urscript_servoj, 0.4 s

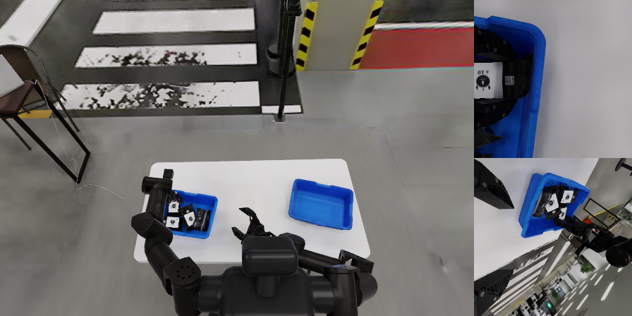R joints -25 -37 70 -123 10 32 -7, 397 103 177, 67 69 -28, 64 -34 69, 98. L joints -62 38 -53 -42 48 66 -17, 543 442 35, 23 -4 -97, -6 -100 3, 58. Camera -151 48 1451, 57 3 -82, 2 -100 -3
servoj([-0.4325, -0.6446, 1.2165, -2.1417, 0.1743, 0.5508, -0.1232]) # right
rq_move(16) # right
servoj([-1.0770, 0.6667, -0.9175, -0.7299, 0.8352, 1.1597, -0.2994]) # left
rq_move(114) # left

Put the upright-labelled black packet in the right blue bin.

servoj([-0.4324, -0.6444, 1.2216, -2.1465, 0.1767, 0.5524, -0.1208]) # right
rq_move(17) # right
servoj([-1.0488, 0.7928, -0.7029, -1.0258, 1.0484, 1.4133, -0.0329]) # left
rq_move(181) # left
